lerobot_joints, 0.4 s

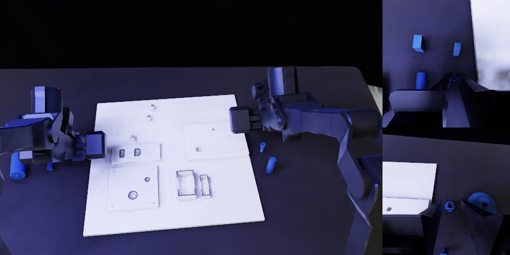R joints 8 108 63 -1 0 0, 479 -186 51, 69 9 -72, 13 -99 0, 31. L joints 4 101 54 -14 0 0, 398 278 19, 49 3 -87, 7 -100 0, 10. Camera -120 -2 713, 65 -1 -76, -1 -100 0
{"right_j1.pos": 7.9, "right_j2.pos": 108.3, "right_j3.pos": 63.0, "right_j4.pos": -1.1, "right_j5.pos": 0.2, "right_j6.pos": 0.4, "right_grip.pos": 36, "left_j1.pos": 4.1, "left_j2.pos": 100.6, "left_j3.pos": 53.9, "left_j4.pos": -13.7, "left_j5.pos": 0.2, "left_j6.pos": 0.2, "left_grip.pos": 12}

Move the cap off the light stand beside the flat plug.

{"right_j1.pos": 7.9, "right_j2.pos": 108.3, "right_j3.pos": 63.0, "right_j4.pos": -1.1, "right_j5.pos": 0.2, "right_j6.pos": 0.4, "right_grip.pos": 36, "left_j1.pos": 4.0, "left_j2.pos": 100.5, "left_j3.pos": 53.6, "left_j4.pos": -13.6, "left_j5.pos": 0.2, "left_j6.pos": 0.2, "left_grip.pos": 30}
